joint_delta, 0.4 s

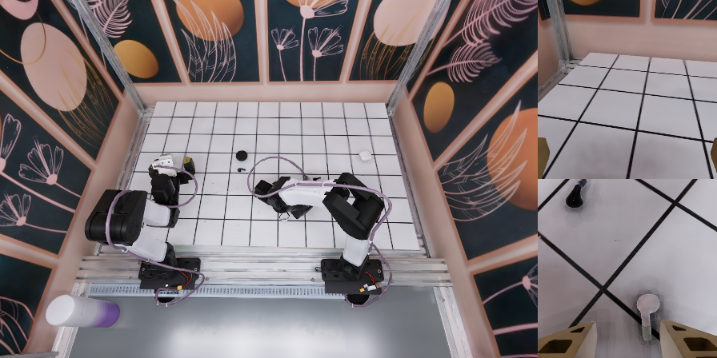R joints 55 102 58 -54 38 110, 237 -152 42, 43 -45 -78, -78 -62 -7, 36. L joints -3 88 11 69 -12 -2, 360 324 118, 97 17 -15, 17 -99 1, 93. Camera -186 -53 947, 49 2 -87, 1 -100 -2

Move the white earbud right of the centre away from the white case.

R507508509447502514499
